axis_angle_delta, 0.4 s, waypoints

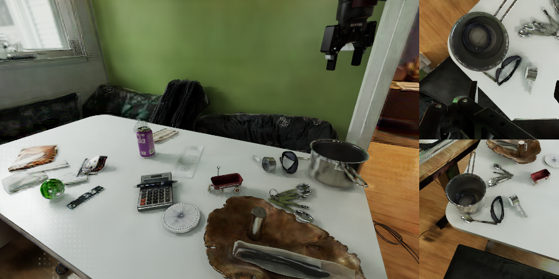R 458 -62 369, -2 -8 -100, 30 95 -8, 88. Camera 237 572 434, 71 -56 -43, -63 -78 -2

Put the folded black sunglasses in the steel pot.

position: 11.3 -0.9 -16.2; rotation: -0.34 0.25 -0.91 26.3
